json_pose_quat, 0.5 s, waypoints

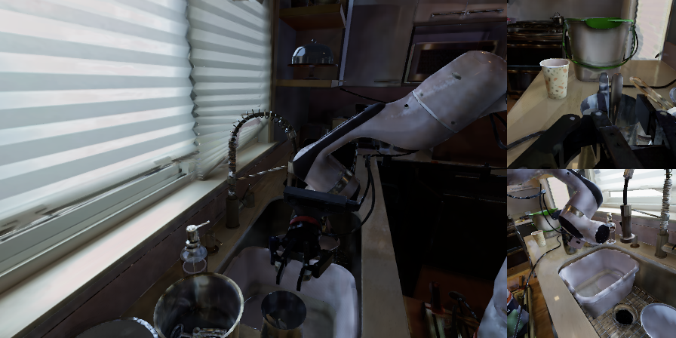R 406 176 185, -9 99 -8, 100 9 1, 35. Camera 311 525 529, 42 -84 -34, -89 -45 1
{"arm": {"position": [0.406, 0.176, 0.185], "rotation": [0.498, -0.493, -0.544, -0.461], "gripper": 0.035}}

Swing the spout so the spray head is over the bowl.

{"arm": {"position": [0.416, 0.154, 0.196], "rotation": [0.388, -0.534, -0.667, -0.346], "gripper": 0.027}}
